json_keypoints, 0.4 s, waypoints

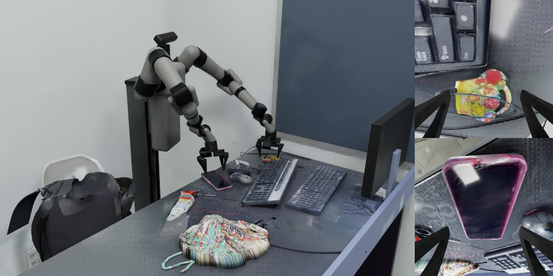R 272 -91 54, 24 -25 -94, 70 72 -1, 89. L 463 221 35, -3 1 -100, -100 -2 3, 89. Camera 833 -1713 839, -32 88 -34, 94 35 0
{"right": {"points": [243.1, -61.1, 166.3, 234.4, -130.0, 54.3, 310.5, -51.6, 53.4]}, "left": {"points": [466.2, 219.5, 154.5, 408.4, 219.5, 36.0, 517.5, 221.6, 33.0]}}

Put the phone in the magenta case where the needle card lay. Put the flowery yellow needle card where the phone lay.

{"right": {"points": [237.4, -57.5, 135.8, 229.5, -125.8, 23.2, 304.9, -46.7, 23.0]}, "left": {"points": [469.7, 218.6, 130.7, 412.6, 218.7, 11.9, 521.7, 220.4, 9.6]}}
